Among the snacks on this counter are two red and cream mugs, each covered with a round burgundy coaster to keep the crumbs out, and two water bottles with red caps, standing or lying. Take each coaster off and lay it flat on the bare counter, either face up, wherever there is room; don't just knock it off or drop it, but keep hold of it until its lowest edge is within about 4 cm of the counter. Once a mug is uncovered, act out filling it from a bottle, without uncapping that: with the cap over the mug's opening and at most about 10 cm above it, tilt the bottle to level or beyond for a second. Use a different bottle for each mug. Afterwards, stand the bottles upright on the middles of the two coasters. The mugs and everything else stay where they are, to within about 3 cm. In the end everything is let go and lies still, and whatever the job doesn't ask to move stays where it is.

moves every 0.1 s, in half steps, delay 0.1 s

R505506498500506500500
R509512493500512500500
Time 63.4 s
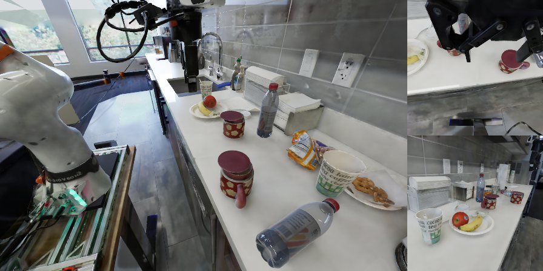C534 R491540362499600497480503598088e376454336

R531538480501542498500
R552562464501570498500
R572592446503600499500
R584614438503618499500
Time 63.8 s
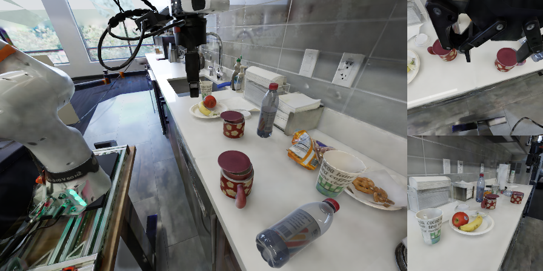C534 R495544359500600498500502600088e379453337

R590626438503628499500
R589630442502630501500
R572618457504616501500
R559604469504600501500
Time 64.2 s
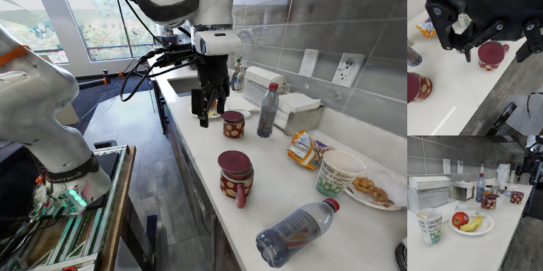C534 R507561349500600499558501581088e395450342

R542568486502570501500
R527540495503548499500
R518514503503528499500
R511500504501516498500
